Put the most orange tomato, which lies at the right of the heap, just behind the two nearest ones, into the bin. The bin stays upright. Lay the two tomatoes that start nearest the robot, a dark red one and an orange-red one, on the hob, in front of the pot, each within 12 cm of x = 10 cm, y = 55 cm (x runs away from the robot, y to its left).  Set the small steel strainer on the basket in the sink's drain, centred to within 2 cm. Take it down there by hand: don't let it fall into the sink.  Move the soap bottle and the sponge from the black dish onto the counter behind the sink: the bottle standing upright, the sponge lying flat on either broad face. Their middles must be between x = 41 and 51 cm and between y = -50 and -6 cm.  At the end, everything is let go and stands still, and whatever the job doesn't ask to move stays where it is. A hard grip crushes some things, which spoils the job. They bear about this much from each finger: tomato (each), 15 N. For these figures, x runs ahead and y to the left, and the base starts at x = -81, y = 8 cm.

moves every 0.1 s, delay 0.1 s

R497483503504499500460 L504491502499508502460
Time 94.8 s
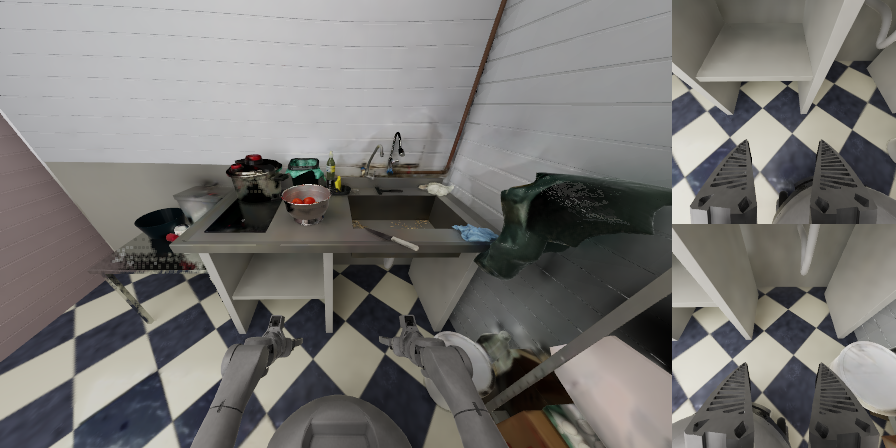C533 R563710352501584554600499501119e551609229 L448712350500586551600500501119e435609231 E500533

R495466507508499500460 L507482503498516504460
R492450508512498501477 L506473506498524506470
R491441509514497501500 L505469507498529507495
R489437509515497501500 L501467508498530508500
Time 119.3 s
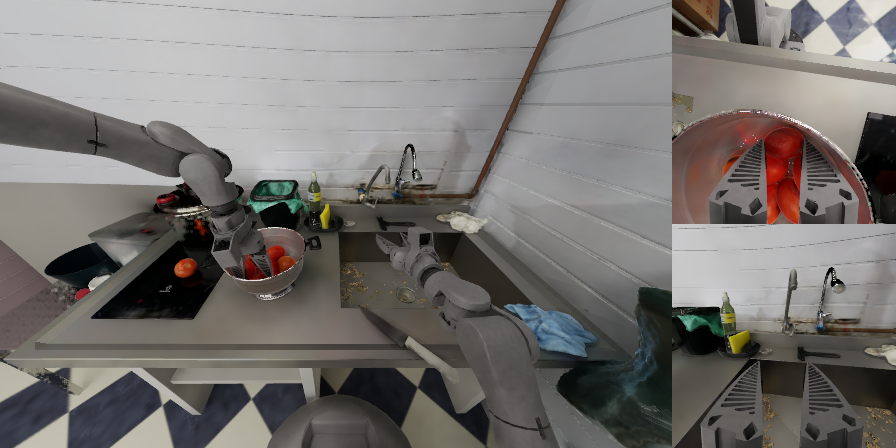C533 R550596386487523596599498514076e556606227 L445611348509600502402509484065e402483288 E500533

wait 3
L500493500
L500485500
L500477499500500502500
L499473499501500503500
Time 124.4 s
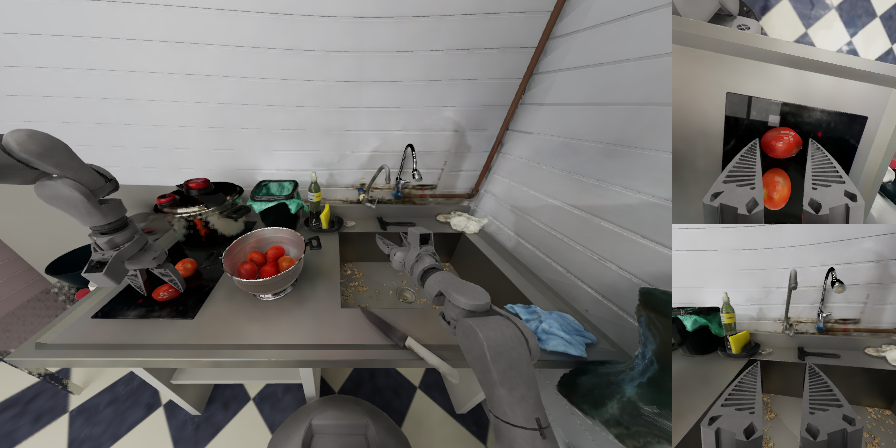C533 R550596386487523596599498514076e556606227 L374618345493599510401495484083e385497270 E500533

L499500501
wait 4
R499506511497494499500 L500487500
R499512522495488497500 L500475500
R501515534493482496500 L499461499501500501500
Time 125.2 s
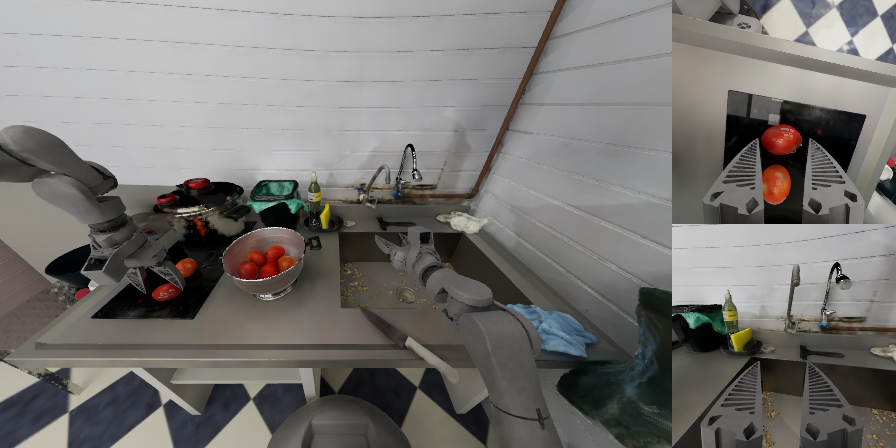C533 R550598388482526595598498519076e560606232 L374615346494599511402495483084e385496269 E500533

R501517541492478495500 L498452499503500502500
R505516546492477494500 L498445501506501504500
R507515547492477494500 L500443502509501506500
R502512551493478494500 L501440505511501506500
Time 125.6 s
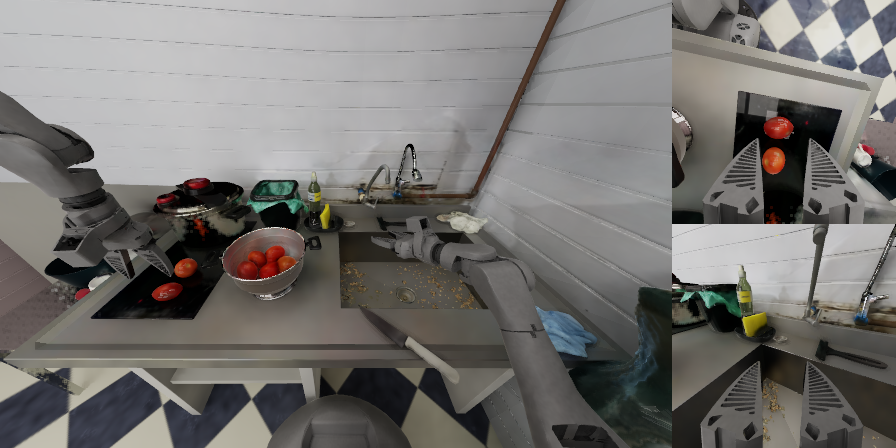C533 R548608403455539580587498550076e579603259 L373598344489598514402492482084e384492262 E500533

R496510554494480494500 L502436509512501506500e490518469
R488502555496487496500 L502463505507501503500
R483495555499494498500 L503488502503501501500
R469494549501497500500 L502499500
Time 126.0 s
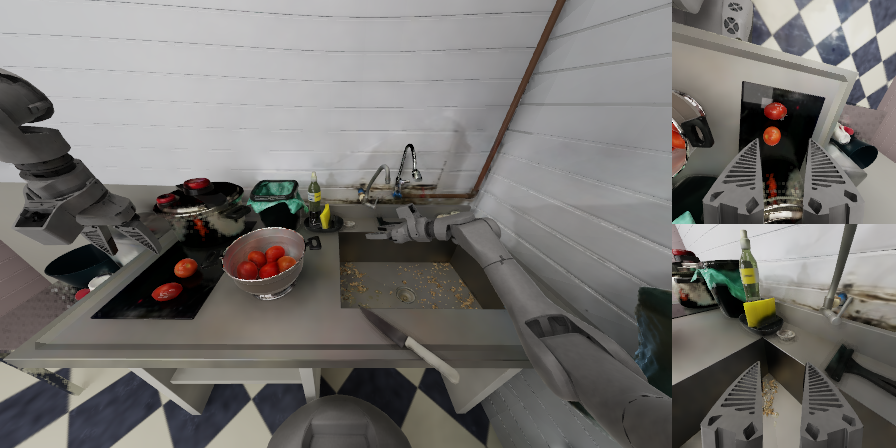C533 R543615422440550563572499570076e587588286 L373580346483595526403487481084e382496252 E500533

R462495545 L502501499e501497500
R475495527 Le501495500
R490493511
R500498503
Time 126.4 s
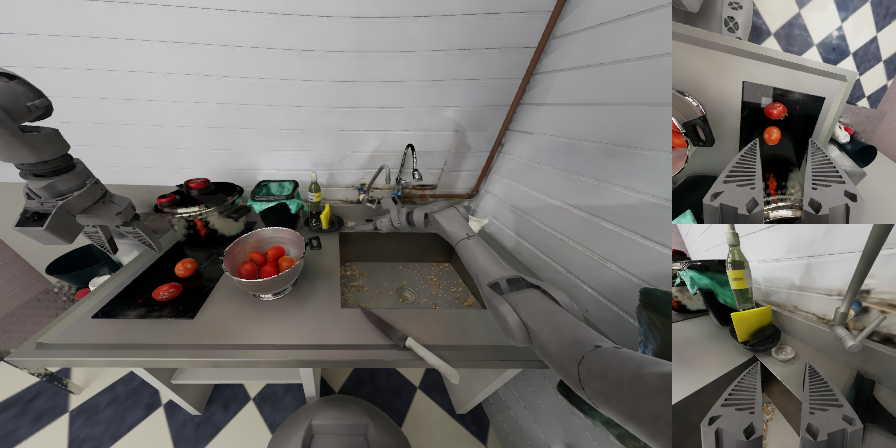C533 R533614435438549562570499571076e578580299 L373580346483595526403487481084e381497252 E500533

hold
hold
hold
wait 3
R491507509500499500490
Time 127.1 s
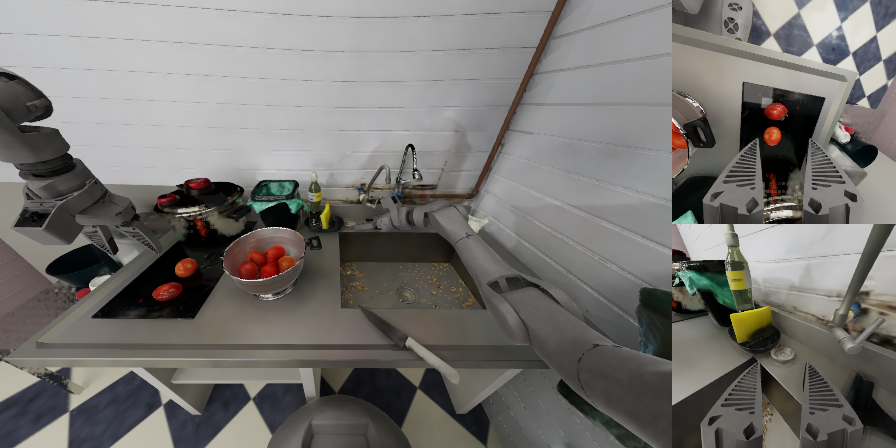C533 R533614436439549562570499571076e577579300 L373580346483595526403487481084e381497252 E500533

R482514517501499501490
R478512520502499502494
R479510519502499502500
R483506516
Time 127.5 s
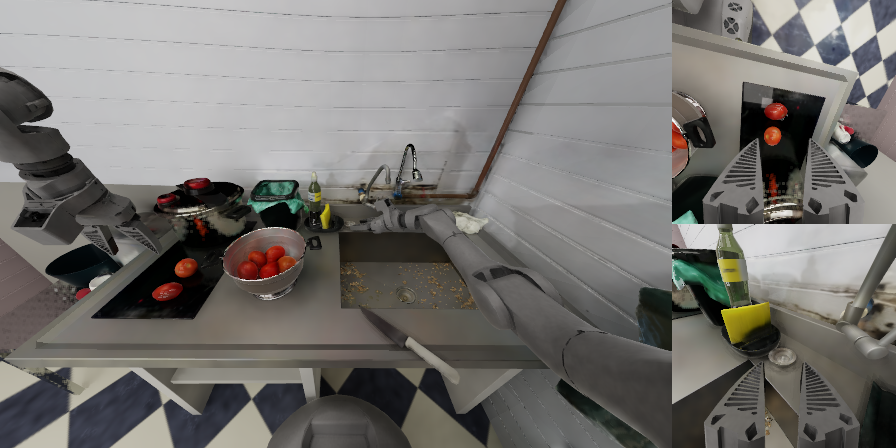C533 R528619441438548562570498572065e572576304 L373580346483595526403487481084e381497252 E500533

R486503512
R492500507501500501486
R497498503500500500486
R500499501500500500494
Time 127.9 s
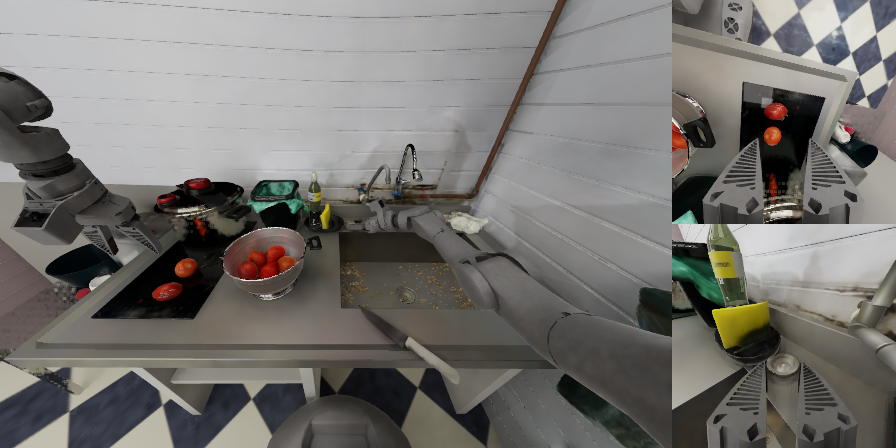C533 R523622446437546562569498572055e566570309 L373580346483595526403487481084e381497252 E500533

hold
hold
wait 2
R503500498500505500500
R506499497500510500500
